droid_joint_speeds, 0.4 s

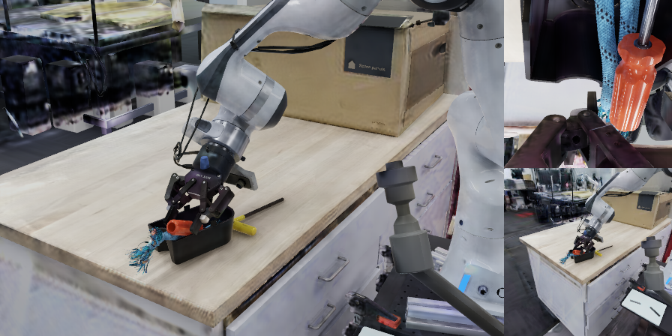R joints 44 16 -28 -129 83 125 -133, 508 300 82, 4 78 -62, -100 7 2, 59. Camera -87 1115 620, 44 -81 -39, -88 -48 0

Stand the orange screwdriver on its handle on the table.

[0.00, -0.01, 0.00, -0.01, 0.00, 0.00, -0.01, 0.34]
